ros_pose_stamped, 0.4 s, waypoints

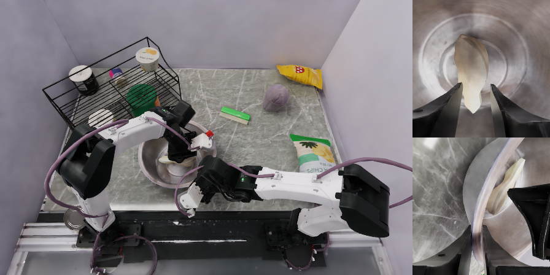R 169 12 101, 24 61 -76, 59 53 61, 15. L 267 77 66, -4 -34 -94, -100 2 4, 38. Camera -123 8 861, 51 -2 -86, -1 -100 2
right_pose: {position: {x: 0.1685, y: 0.0116, z: 0.1011}, orientation: {x: 0.336, y: 0.876, z: 0.347, w: 0.001}}
right_gripper: {position: 0.0145}
left_pose: {position: {x: 0.2670, y: 0.0774, z: 0.0656}, orientation: {x: 0.693, y: -0.699, z: 0.108, w: 0.137}}
left_gripper: {position: 0.0382}

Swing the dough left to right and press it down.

right_pose: {position: {x: 0.1685, y: 0.0115, z: 0.1021}, orientation: {x: 0.336, y: 0.876, z: 0.347, w: -0.001}}
right_gripper: {position: 0.0068}
left_pose: {position: {x: 0.2524, y: 0.1027, z: 0.1606}, orientation: {x: 0.686, y: -0.698, z: 0.126, w: 0.164}}
left_gripper: {position: 0.0728}
